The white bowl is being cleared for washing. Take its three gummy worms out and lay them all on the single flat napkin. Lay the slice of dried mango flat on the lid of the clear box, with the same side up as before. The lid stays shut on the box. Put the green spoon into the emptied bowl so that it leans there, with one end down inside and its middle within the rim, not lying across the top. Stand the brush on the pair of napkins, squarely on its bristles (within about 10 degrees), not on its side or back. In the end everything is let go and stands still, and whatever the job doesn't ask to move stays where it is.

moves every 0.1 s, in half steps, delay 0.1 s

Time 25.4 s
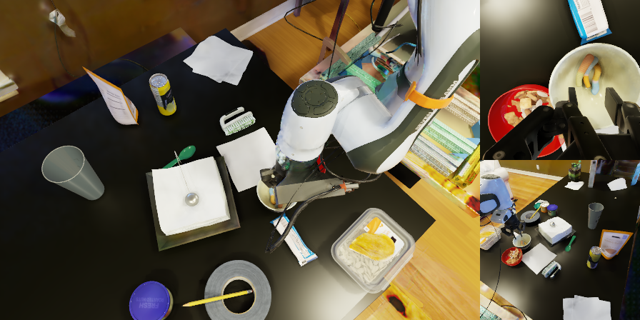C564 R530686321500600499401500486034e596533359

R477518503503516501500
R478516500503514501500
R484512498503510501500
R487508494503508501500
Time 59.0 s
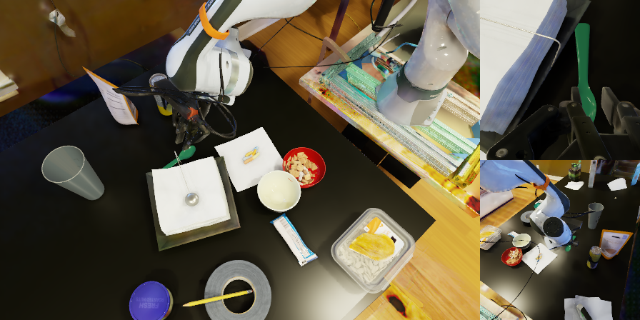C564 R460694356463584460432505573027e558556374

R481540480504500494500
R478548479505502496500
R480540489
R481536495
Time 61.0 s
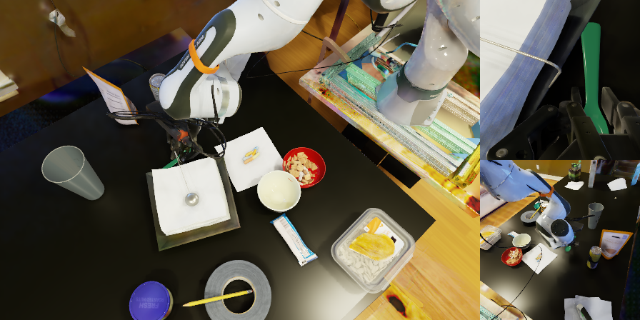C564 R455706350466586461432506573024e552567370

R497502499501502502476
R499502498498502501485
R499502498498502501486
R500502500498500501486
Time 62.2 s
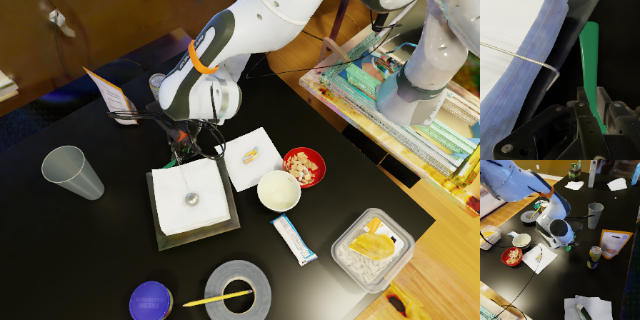C564 R454706350465586462432505573015e551567370

R499496518
R494490533
R493480546
R493468552
R500440548
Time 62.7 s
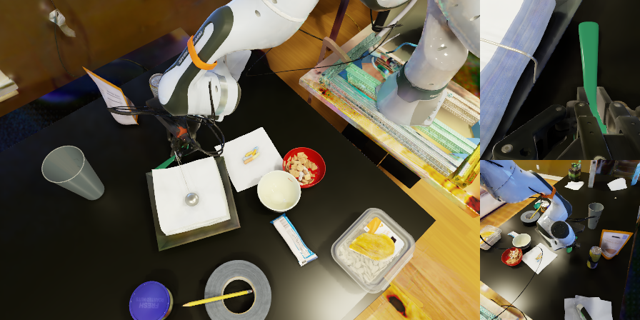C564 R453706356464586462433505574015e551566372

R509414539
R524380533497490499490
R542358530494486496490
R560352530488476496490
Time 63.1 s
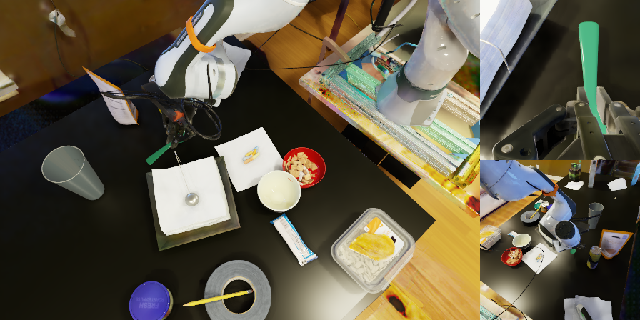C564 R451696362464585461430503572015e554561375

R572354529485470495490
R590374515483466496490
R601394500486464497490
R611424477486464497490
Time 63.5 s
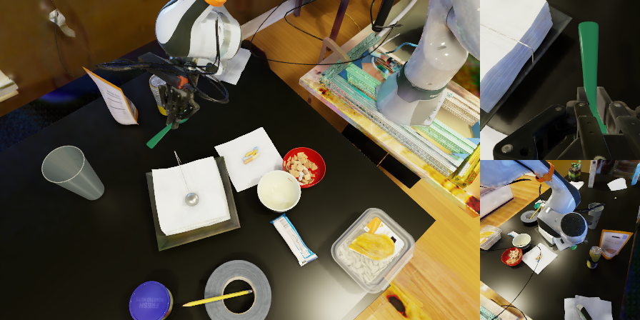C564 R457679366470581449420508560015e562550380

R617446459488462496490
R619466448488462496490
R615476443488464498490
R612480442488464498490
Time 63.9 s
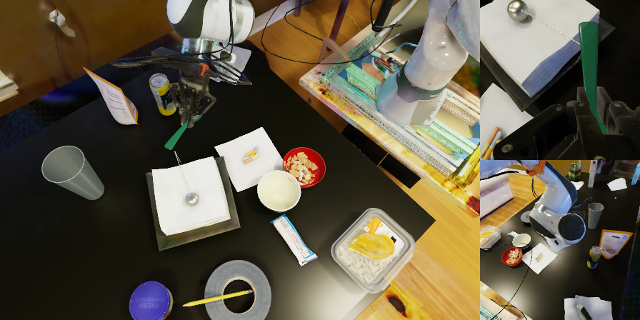C564 R469675359480577439411511544015e567544382

R610482441488464498490
R608480441487464499490
R607480444487464501490
R605480445487464501490
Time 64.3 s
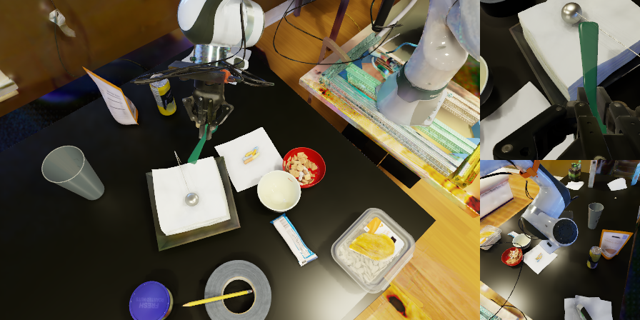C564 R482675349490572431404512527015e569543382

R606480446489464500490
R606480446489464500490
R606480446488464498490
R606482448488464498490
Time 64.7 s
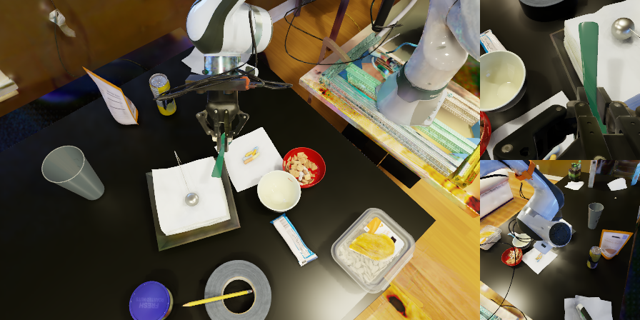C564 R493676340502567426401512509015e570542382

R605482449489464500490
R605484449489464500490
R605484449489464500490
R605484449491464499490
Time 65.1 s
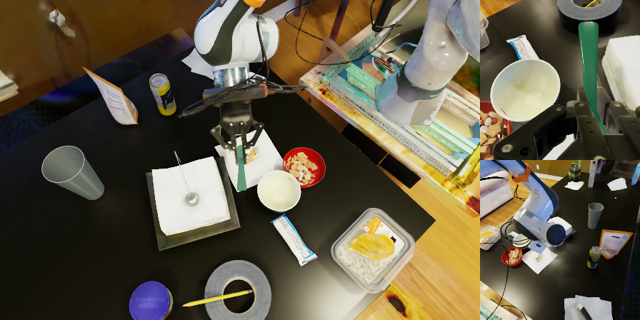C564 R505676331514561422401510491015e571542381

R605486449491462499490
R603494450491462499490
R602500452491462499490
R597516457491462499490
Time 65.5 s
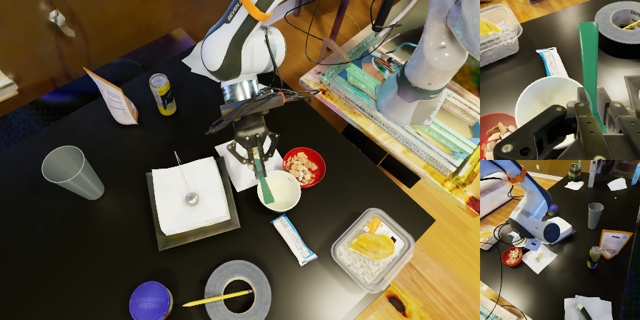C564 R517675321526556421404507473015e570542379

R591530459493462499490
R568526477497472497490
R550538486497476497490
R535542495497478497490
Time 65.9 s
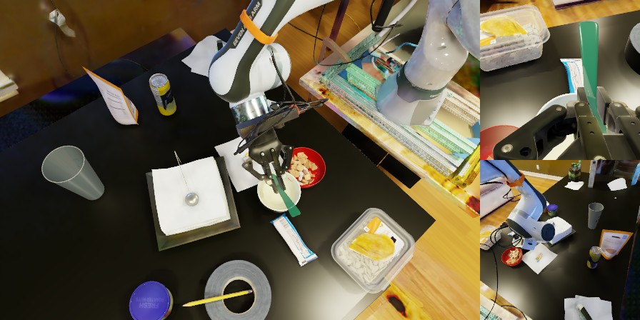C564 R527680315536552423409504460015e568545377

R523534499499482496490
R516536502500486496490
R512534504503490497490
R511530506505492496490
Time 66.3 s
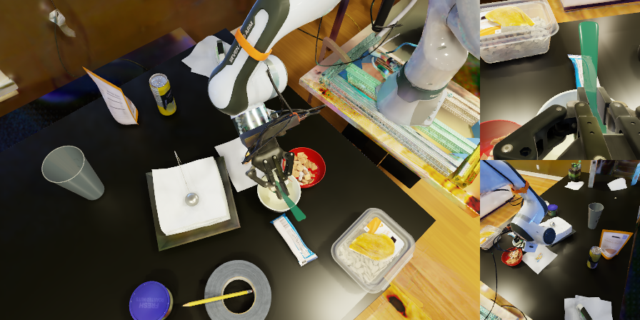C564 R529686314540551423411502455015e563549375

R511520506505494496490
R509518507505494496490
R509516507505494496490
R509516507506494498490
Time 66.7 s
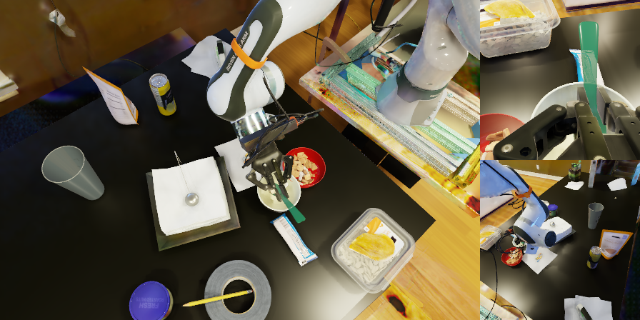C564 R529690314541550424411503454015e561552375

R509512507506496498490
R509514507506496498490
R509514507506496498490
R507514506506496498490
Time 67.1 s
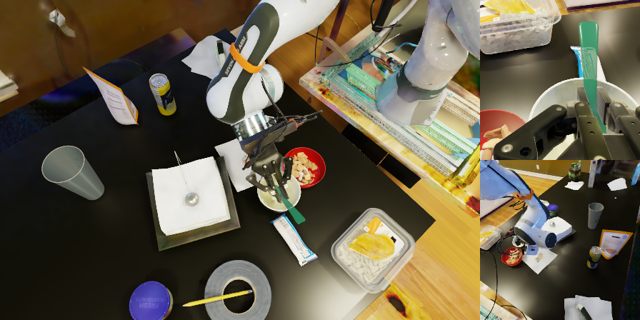C564 R530692314541550424411503454015e559554375

R507512506506496498490
R505508507506498498490
R505504507507498497490
R507502506507498497490
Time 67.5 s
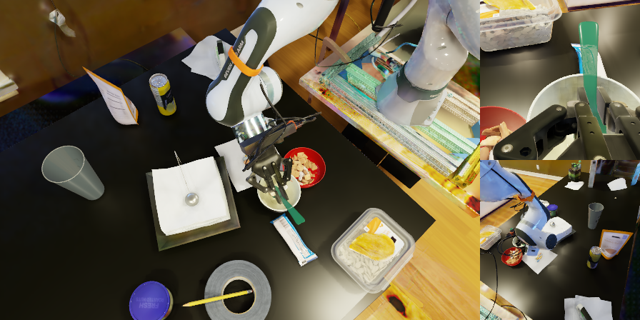C564 R530693314542549424412503453015e559555374

R507500506506498498490
R507500506506498498490
R507500506506498498490
R507500506506498498490
R507498506506498498490
R505498507
R502496506
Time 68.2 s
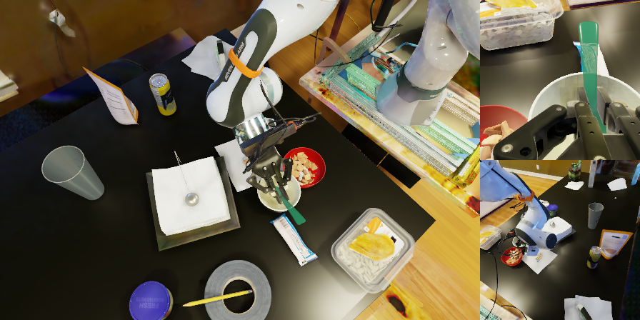C564 R530694315543550425412504453015e559555374

R500494504
R499494503
R501494502
R503496501
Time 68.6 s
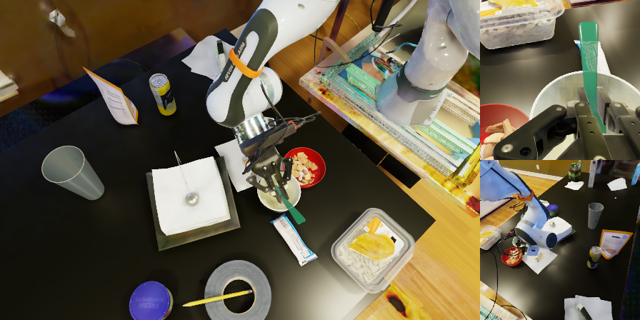C564 R530694315543551425412505453015e559555374

R504498500
R504498500
R504498500
hold
hold
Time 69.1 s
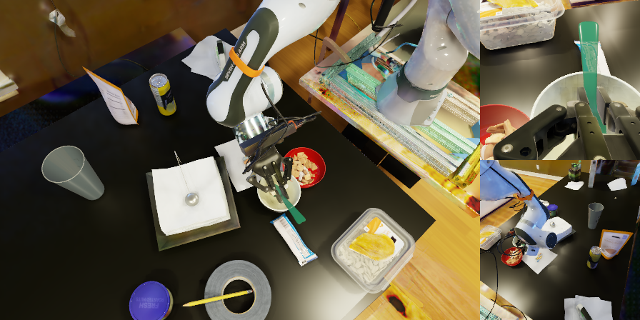C564 R530693315543551426412505453015e559554374

hold
hold
hold
R500500500500500500516
R500500500500500500516
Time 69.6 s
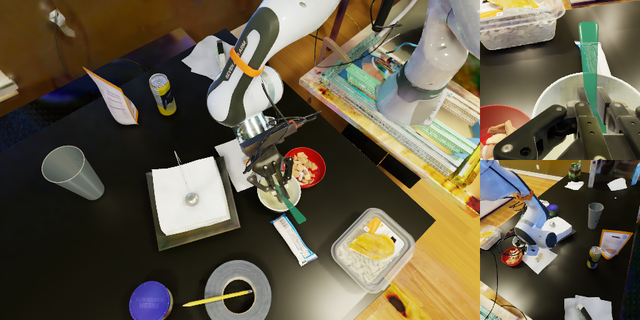C564 R530693315543551426412505453015e559554374

R500500500500500500515
R500500500500500500507
hold
hold
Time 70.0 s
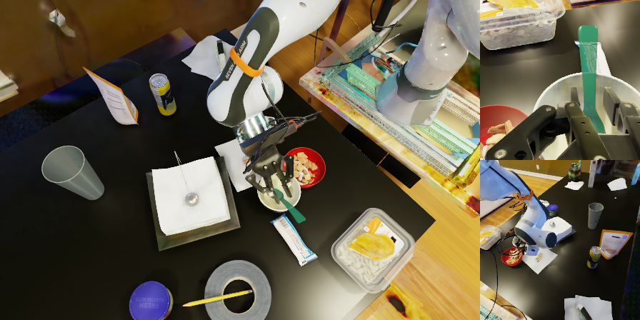C564 R530693315543551426412505453030e559554374

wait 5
R491490515
R482480531
R476456542
R472434544
R479404532
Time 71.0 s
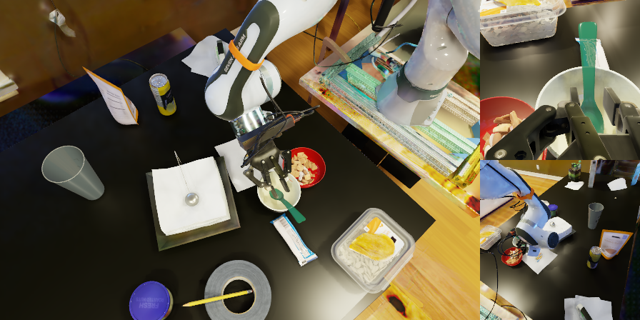C564 R528690320543552426412505452030e562551375

R486384519
R496410510
R504442505
R508476503
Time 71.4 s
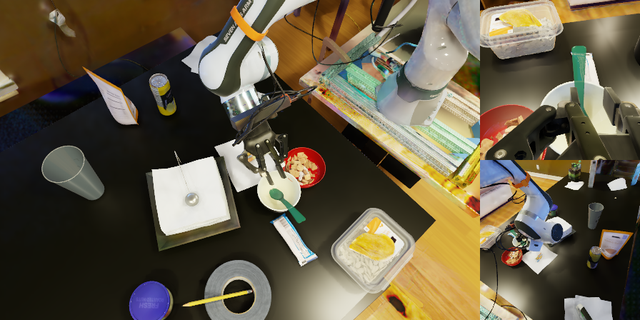C564 R525676322542552426412504453030e567545378

R510496503
R506504504
R503504503
hold
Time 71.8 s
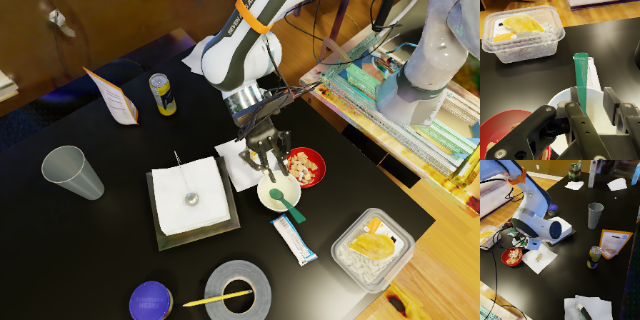C564 R526675322543552426412505453030e569544378

hold
hold
R497502499
R497502497
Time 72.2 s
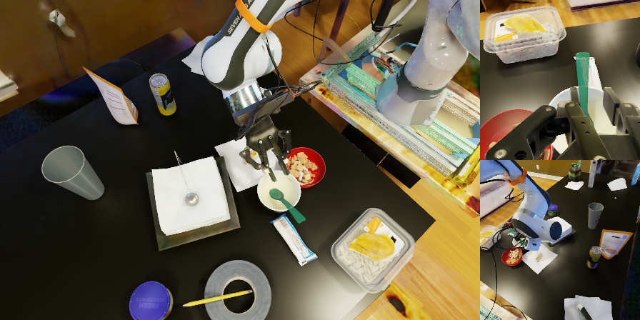C564 R526675323543551426412505453030e569544378

R496502495
R496502495
R494500496
R495500498
hold
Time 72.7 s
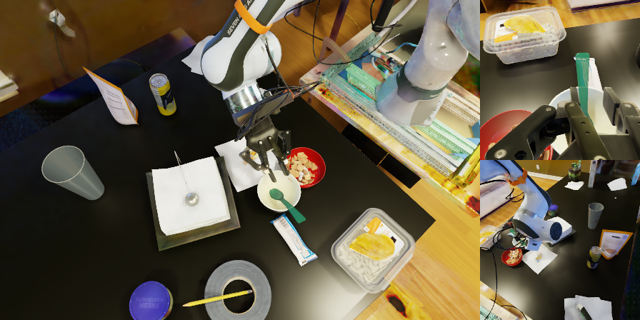C564 R526675323543551425412505453030e568544378

hold
hold
hold
hold
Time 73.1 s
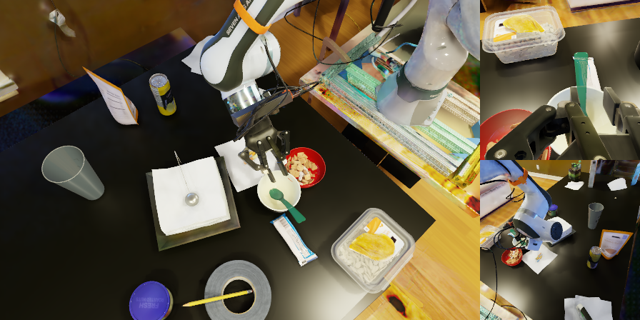C564 R526675323543551425412505453030e568544378

hold
hold
hold
hold
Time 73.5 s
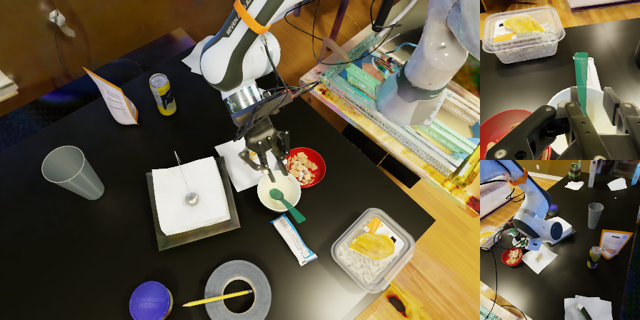C564 R526675323543551425412505453030e568544378

hold
hold
hold
hold
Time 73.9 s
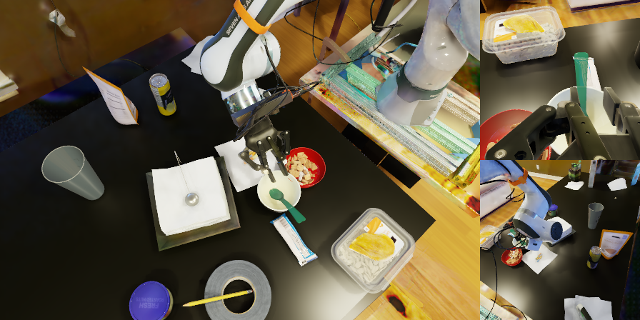C564 R526675323543551425412505453030e568544378

hold
hold
hold
hold
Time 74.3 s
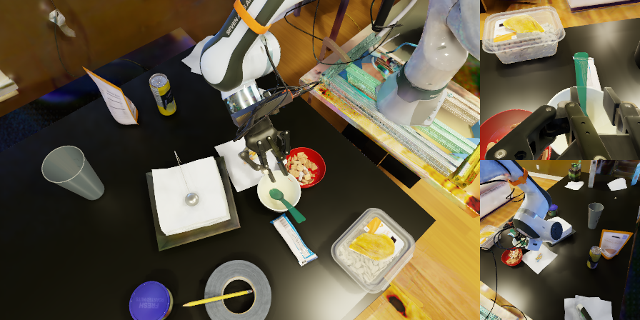C564 R526675323543551425412505453030e568544378

done
